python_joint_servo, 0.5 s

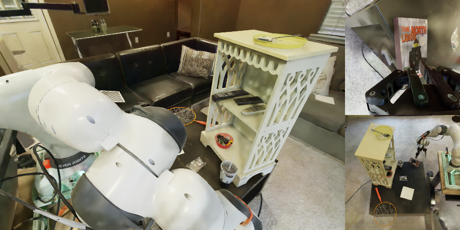R joints -72 82 19 -83 18 138 -52, 383 -331 74, 28 58 -76, 38 66 65, 14. Camera 82 -498 900, 42 70 -58, 85 -52 -1
arm.servo_j([-1.253, 1.436, 0.326, -1.456, 0.315, 2.407, -0.910])
arm.gripper.move(0.014)

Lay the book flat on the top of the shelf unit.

arm.servo_j([-1.250, 1.528, 0.350, -1.344, 0.322, 2.362, -0.943])
